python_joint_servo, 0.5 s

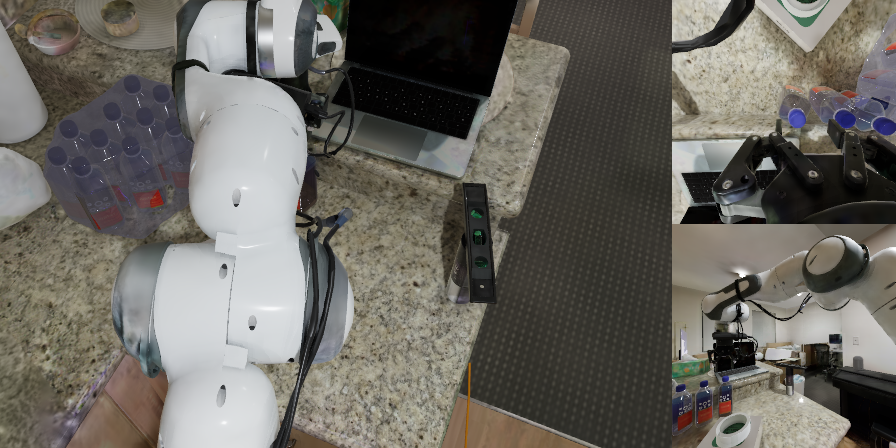R joints 4 29 12 -77 -5 106 23, 689 164 223, 1 0 -100, 9 100 1, 64. Camera -10 -130 1034, 54 16 -83, 29 -96 0
arm.servo_j([0.078, 0.500, 0.203, -1.336, -0.091, 1.849, 0.397])
arm.gripper.move(0.064)

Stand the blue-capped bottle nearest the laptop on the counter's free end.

arm.servo_j([0.077, 0.558, 0.200, -1.273, -0.097, 1.831, 0.405])
